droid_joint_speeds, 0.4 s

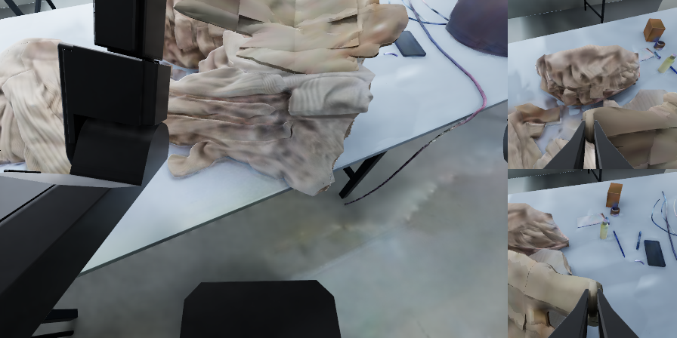R joints -59 30 20 -84 -38 -8 76, 747 -294 389, 83 11 -55, 13 -99 -1, 9. L joints 57 -1 -13 85 3 13 -84, 754 146 389, 85 -1 -53, -1 -100 1, 9. Torso joints 60. Base. Camera 220 27 507, 51 -1 -86, -2 -100 0

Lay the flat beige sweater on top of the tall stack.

[-0.06, 0.01, 0.21, 0.30, -0.08, 0.03, -0.06, 1.00, -0.04, -0.01, -0.01, -0.30, 0.06, 0.00, 0.11, 1.00, 0.000, 0.000, 0.000, 0.000]
